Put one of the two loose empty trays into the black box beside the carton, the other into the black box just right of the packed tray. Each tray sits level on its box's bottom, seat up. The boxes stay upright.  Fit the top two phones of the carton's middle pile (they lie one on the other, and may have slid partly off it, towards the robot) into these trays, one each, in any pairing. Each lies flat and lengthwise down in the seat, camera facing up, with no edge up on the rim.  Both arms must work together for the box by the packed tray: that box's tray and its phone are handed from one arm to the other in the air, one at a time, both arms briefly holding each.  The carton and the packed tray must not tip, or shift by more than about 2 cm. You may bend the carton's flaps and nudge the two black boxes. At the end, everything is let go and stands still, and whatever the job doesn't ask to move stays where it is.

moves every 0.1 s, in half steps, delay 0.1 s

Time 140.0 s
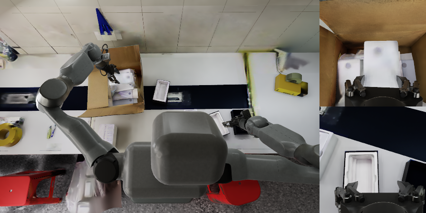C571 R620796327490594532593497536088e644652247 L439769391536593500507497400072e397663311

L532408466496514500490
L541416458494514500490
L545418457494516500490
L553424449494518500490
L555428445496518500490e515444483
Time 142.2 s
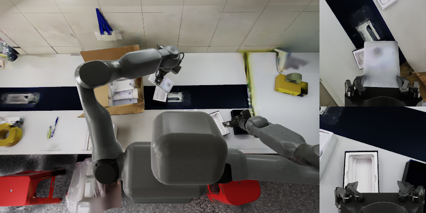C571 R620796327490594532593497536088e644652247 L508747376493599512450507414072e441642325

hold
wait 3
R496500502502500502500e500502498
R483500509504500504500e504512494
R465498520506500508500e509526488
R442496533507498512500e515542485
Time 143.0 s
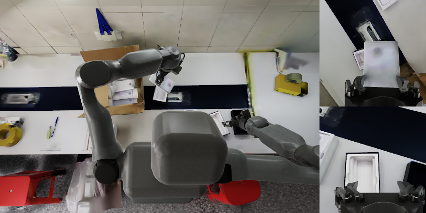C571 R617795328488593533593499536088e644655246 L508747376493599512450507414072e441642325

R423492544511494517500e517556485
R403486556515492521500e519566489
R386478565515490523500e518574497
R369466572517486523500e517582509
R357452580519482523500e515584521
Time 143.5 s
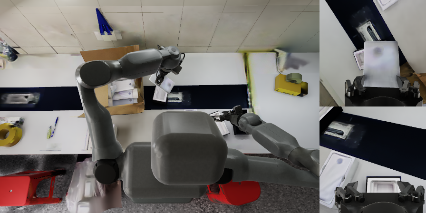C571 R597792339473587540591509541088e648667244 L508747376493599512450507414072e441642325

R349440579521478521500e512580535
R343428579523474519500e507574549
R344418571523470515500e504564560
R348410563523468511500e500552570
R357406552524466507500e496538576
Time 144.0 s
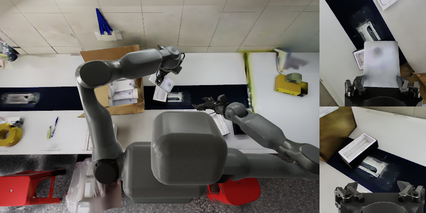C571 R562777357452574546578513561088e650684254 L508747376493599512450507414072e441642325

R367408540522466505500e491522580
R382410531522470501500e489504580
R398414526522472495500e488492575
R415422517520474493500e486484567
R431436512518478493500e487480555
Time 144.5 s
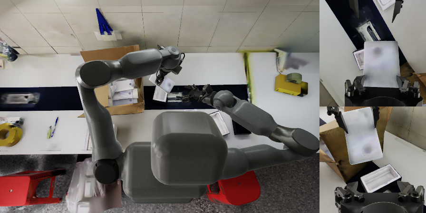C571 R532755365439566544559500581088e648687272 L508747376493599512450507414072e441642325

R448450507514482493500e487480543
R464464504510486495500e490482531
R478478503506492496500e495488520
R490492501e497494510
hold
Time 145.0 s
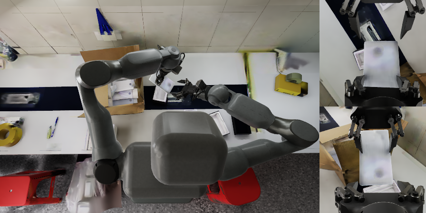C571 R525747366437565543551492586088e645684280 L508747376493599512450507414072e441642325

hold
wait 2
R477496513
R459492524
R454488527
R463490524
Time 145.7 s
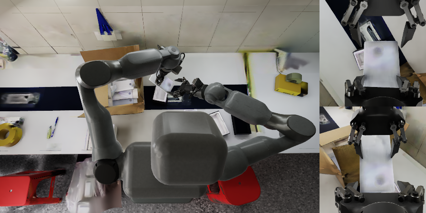C571 R520746369437565543551492586088e643683285 L508747376493599512450507414072e441642325

R471494520502498500500
R475498519e482476533
R481500515e484472529
R487502513
R489500513
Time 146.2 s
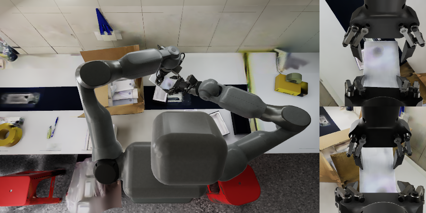C571 R513746372437565543550491586088e639679294 L508747376493599512450507414072e441642325

R489500511
R489500509
R489500509e489478515
R491500510e489474515
R498500508502500498471
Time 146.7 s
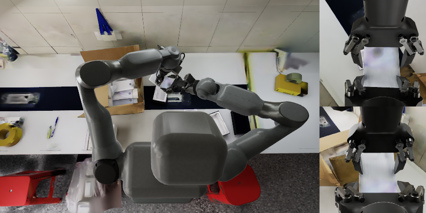C571 R510746374437565542550492586088e637677297 L508747376493599512450507414072e441642325

R500498506502500500471
R502500504500500500479
R500500502500500500489
R500500502500500500489
R500500502500500500489
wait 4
L500500500500502500514
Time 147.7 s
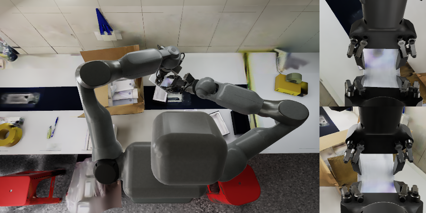C571 R510746375437565543550491586072e636675298 L508747376493599512450507413072e441642325

L500500500500502500509
L500502498500500500507
L498504498
L498502498
hold
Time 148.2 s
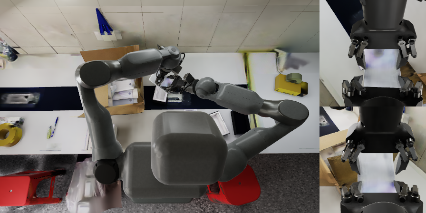C571 R510746375437565543550491586072e636675298 L508747376493599512450508414081e440641325

L498480496
L498460494
L471440510497494486500
L440436525496488472500
L416434535496482468500e389488451
L424436528494484470500e407490450
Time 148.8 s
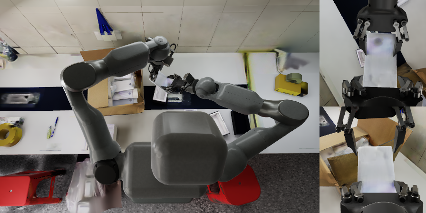C571 R510746375437565543550491586072e636675298 L498734379508599508458511410081e426640319

L422436531496484472500
L418436535496482470500
L451460523497490482500
L483484511500496494500
L506498498
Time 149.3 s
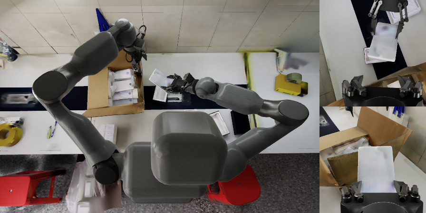C571 R510746375437565543550491586072e636676298 L484722384525597507469515406081e410640310

L504500500
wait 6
R512510499498502500490e506506492
R544536499494510502490e520524471
R593578493486522503490e538544436
R643618480478532503490e552558401
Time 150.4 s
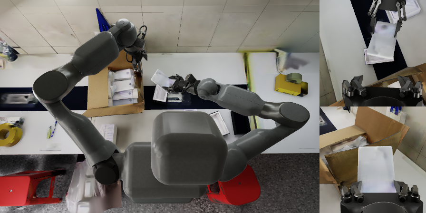C571 R518752374439566545555494583072e640679290 L485722384525597507469515406081e410640310

R685650457474540498490e556556367
R719668423470546492490e552540339
R741674382467548486490e539514322
R653606415479530491490e519498385
R655598393479530487490e509478386
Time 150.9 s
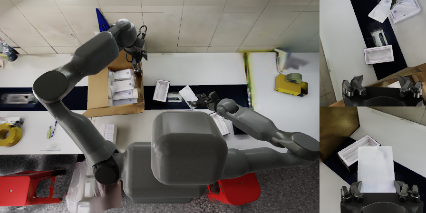C571 R561784360458578547578505562072e649687262 L485722384525597507469515406081e410640310

R687598357477532481490e500456368
R649582381479526485490e496464400
R635558378481524485490e489454413
R638546366481522481490e481442413
R647546350477522479490e477434416
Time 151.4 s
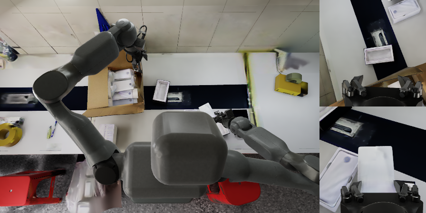C571 R600803329481590540591501542072e649678238 L485722384525597507469515406081e410640310

R592522401485514487490e483454449
R539508456492506494490e491480479
R509502488
hold
hold
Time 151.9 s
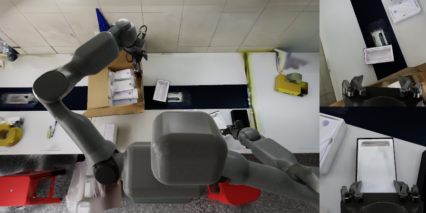C571 R612806317489593535593497536072e646671229 L485722384525597507469515406081e410640310

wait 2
R493508512
R489514523
R491510519
R495512518
R499514516
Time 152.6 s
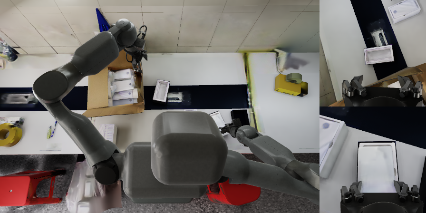C571 R610808320489593535593497536072e647674233 L485722384525597507469515406081e410640310

R497514518
R497508510
R500510504
R502512502
R504514500
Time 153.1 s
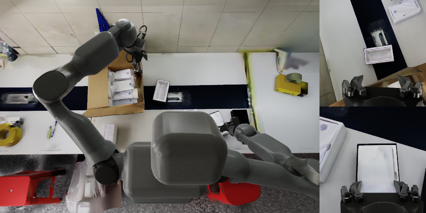C571 R609810322489593535593497537072e648676237 L485722384525597507469515406081e410640310

R504514500
R504514498
R502514496
R502510496
R504506496
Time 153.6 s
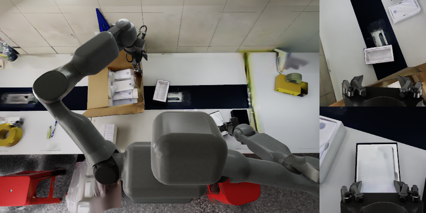C571 R609812323489593535593497537072e649677239 L485722384525597507469515406081e410640310

R504504498
R504504498
R504504498
R504502498
R502502498
R502502496
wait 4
R502502498500500500514
R502502498500500500506
hold
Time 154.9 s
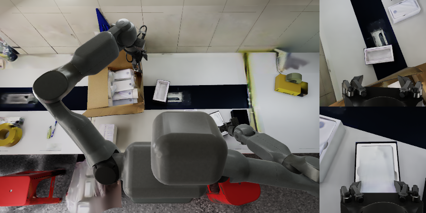C571 R609813323489593535593498536074e649677239 L485722384525597507469515406081e410640310

hold
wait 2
R500490500
R500480500
R498456502
R493436510
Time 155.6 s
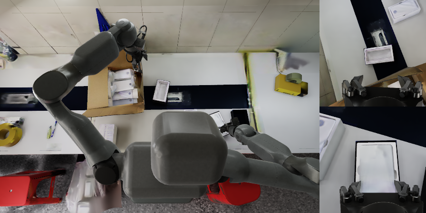C571 R610811321489594533593498536076e648676237 L485722384525597507469515406081e410640310

R495416514
R495408514
R497438514e488474469
R495472514e496484494
R494494502
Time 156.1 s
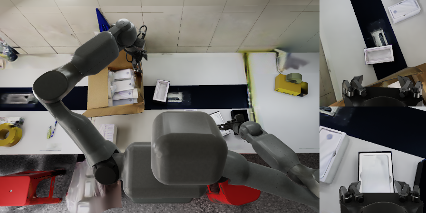C571 R610796322489593534593497536076e645671227 L485722384525597507469515406081e410640310

R492496504
R494494506
R494496504
R494496504
R496498502
hold
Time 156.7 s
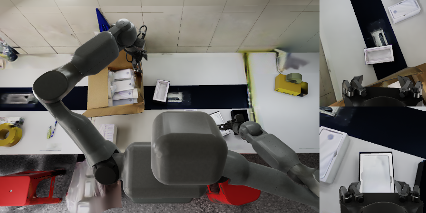C571 R610796322489593535593497536076e645670227 L485722384525597507469515406081e410641311

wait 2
L481536517496494496500e496516508
L425634552487476489500e484558525
L340756571477452489500e472608540
L367696542482462497500e476580527
L339714515484462501500e477586519
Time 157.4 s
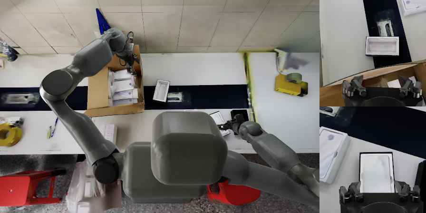C571 R610796322489593535593497536076e645670227 L468752394530595503488507401081e407652315

L323726510492460502500e479594517
L337690480488468507500e479576509
L407600478494484506500e488540501
L475526509e500514502
L476522493
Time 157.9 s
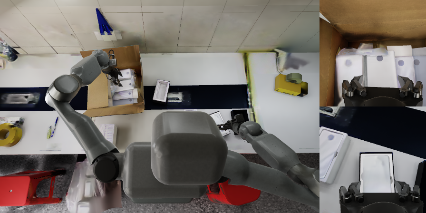C571 R610796322489593535593497536076e645670227 L438789395528596504511501401081e403668318

hold
hold
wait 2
L502510500500498500500
L506522502
L508532500498496500500
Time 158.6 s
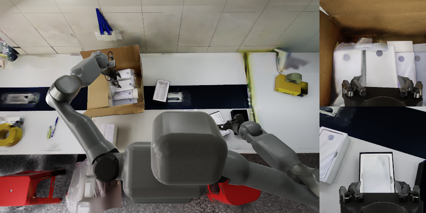C571 R610796322489593535593497536076e645670227 L437792395528596504512501401081e403669318

L510526501
L506526500500496500500
L506528502
L506530500
L506526500
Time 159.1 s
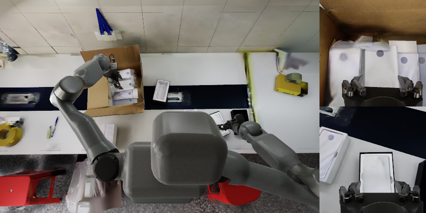C571 R610796322489593535593497536076e645670227 L438800395528596505515500401081e405674320

L504522500
L502514500500498500480
L502504500500498500480
L502500502500500502485
L502500500500500500489
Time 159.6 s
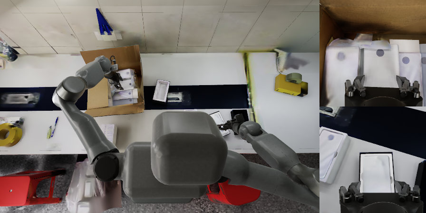C571 R610796322489593535593497536076e645670227 L438802395528596505516501401072e405675321

L502500500500500500489
L502500500500500500489
L502476500
L502450500
L504414502
L504394498
L514384499506500500490
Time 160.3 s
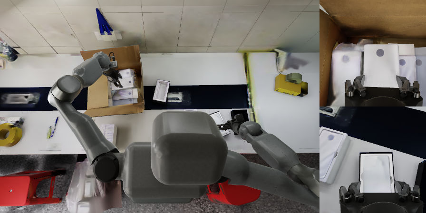C571 R610796322489593535593497536076e645670227 L439791395527596505516500401072e404669318

L518386497508500500490
L529390490508502498490
L533390490508502498490
L541390488510500501490
L549392489514500501490
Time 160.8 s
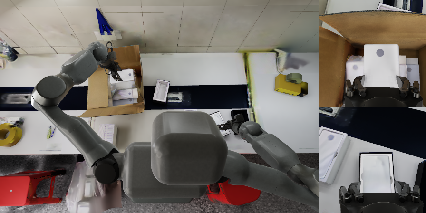C571 R610796322489593535593497536076e645670227 L444762394527596511517507402072e399653309

L559396485516500499490
L563402482518500499490
L569406480520502499490
L573408478520502499490
L579414479522500499490e512444461
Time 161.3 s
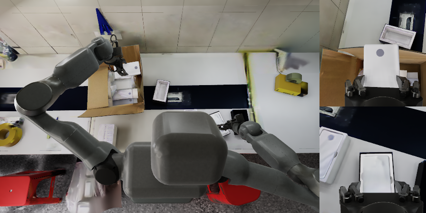C571 R610796322489593535593497536076e645670227 L458737391526593526518522404072e397641298

L584418477524500499490e522438461
L584426473526502504490
L586432473526500502490
L559460479516502501490e519468483
L523486489e517476491
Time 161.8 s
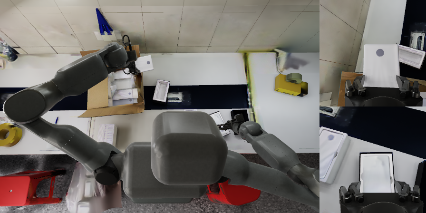C571 R610796322489593535593497536076e645670227 L478718387526585546520542411072e399631291

L496502500
hold
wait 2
L504502502500500498490e502502504
L517510511498498494490e505504514
L533522520497494488490e512510529
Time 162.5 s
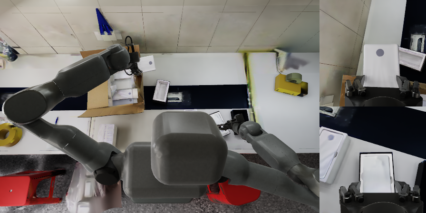C571 R610796322489593535593497536076e645670227 L480718387527584546520542412072e402629291

L546532533499490484490e517518543
L558542541497486480490e521526555
L565556546495482476490e528534566
L567566552494476474490e532544572
L565580552490472473490e536554576
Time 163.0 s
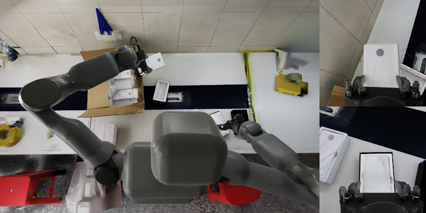C571 R610796322489593535593497536076e645670227 L493728396535580548538535414072e407635303

L563592550487466475490e539566578
L553608545487460477490e542576577
L546622533483456481490e542584573
L533636516479454485490e544590567
L524642501477452489490e545596559
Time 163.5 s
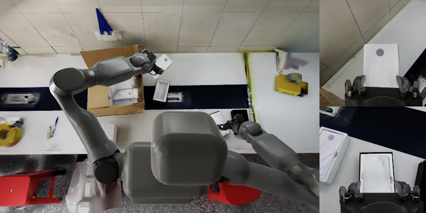C571 R610796322489593535593497536077e645670227 L506757407532580551574512434072e418655322

L513648483472452494490e543598551
L508648462470454498490e544598541
L505640448470458502490e540594532
L502628436472464504490e537586522
L500608432474468506490e531576516
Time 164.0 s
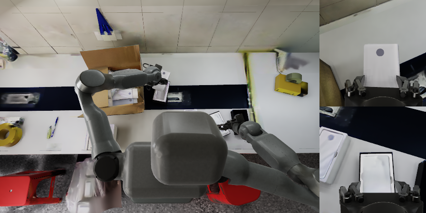C571 R610796322489593535593497536077e645670227 L506791398515590541593501464072e427675332

L500586436476474507490e525562510
L503562450482482505490e520546505
L502536472490490503490e512526503
L503514488e504510500
hold
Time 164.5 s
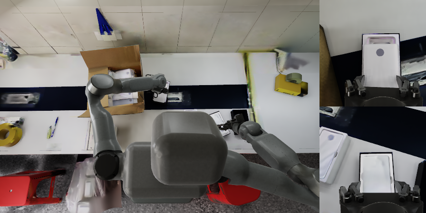C571 R610796322489593535593497536077e645670227 L504808385504596527598501481072e432688334

L504498502
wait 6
L502504506
L503508514
L503508516
L501508516
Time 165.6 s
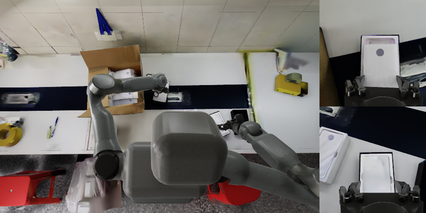C571 R610796322489593535593497536077e645670227 L505809387505596527598501481072e433689335

L501504510
L501506510
L501506510
L501508510
L499506510
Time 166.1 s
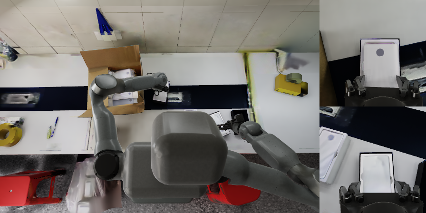C571 R610796322489593535593497536077e645670227 L506810390505596527598501481072e435690335

L500506508
L500506508
L500506506
L498508504
L498508502
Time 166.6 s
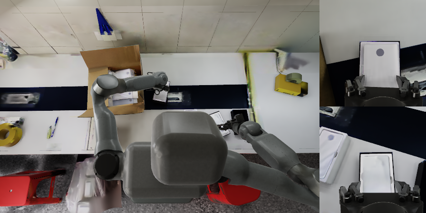C571 R610796322489593535593497536077e645670227 L507812392505596527598501481072e437691335

L498510500
L498510498
L498510500
L498510500
L498512502
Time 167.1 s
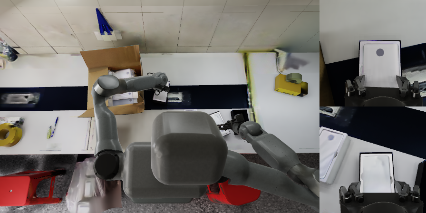C571 R610796322489593535593497536077e645670227 L507814392505596527598501481072e437692335

L498510502
L498506500
hold
hold
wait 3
L498502498500500500514
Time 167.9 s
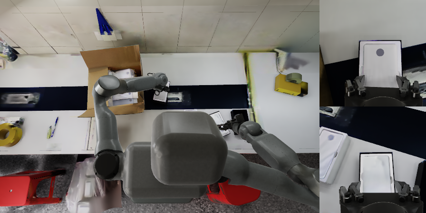C571 R610796322489593535593497536077e645670227 L507815392505596527598501481072e438693335

L498502498500500500506
hold
hold
hold
L498490500
L500480500
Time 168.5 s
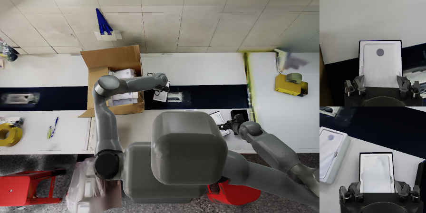C571 R610796322489593535593497536077e645670227 L506815392505596527598501481074e437692335

L500458502
L502438504
L502420506
L504412504
L504442504
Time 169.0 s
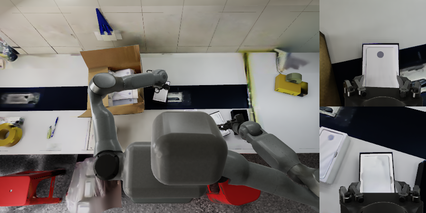C571 R610796322489593535593497536077e645670227 L506803391504596527598501481076e434687335

L504478504e490498497
Le494510498
hold
L500496504
L500496504
